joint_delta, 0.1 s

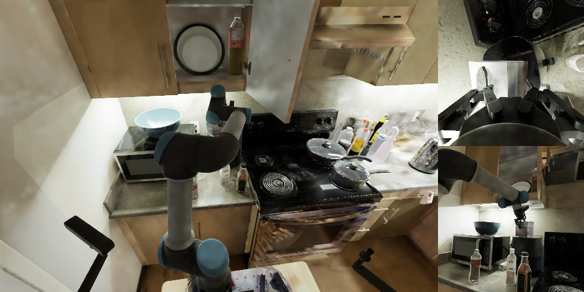R joints -203 -72 78 -128 -87 85, 736 -161 386, 50 -17 -85, -81 26 -53, 67. Camera -300 23 935, 80 -13 -58, -16 -99 0

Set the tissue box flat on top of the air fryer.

R499503502488508501499
